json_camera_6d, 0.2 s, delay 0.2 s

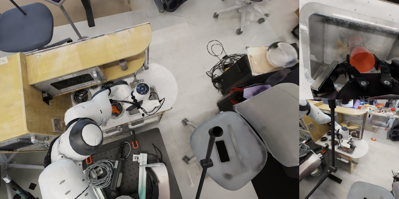R -57 16 1128, -5 23 97, -87 47 -16, 58. Camera 1070, 0 -29 -96
{"arm": {"position": [-0.057, 0.016, 1.128], "rotation": [0.496, 0.851, -0.172, -0.866, 0.473, -0.160], "gripper": 0.058}}

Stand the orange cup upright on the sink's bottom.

{"arm": {"position": [-0.052, 0.012, 1.157], "rotation": [0.498, 0.852, -0.162, -0.865, 0.477, -0.153], "gripper": 0.046}}
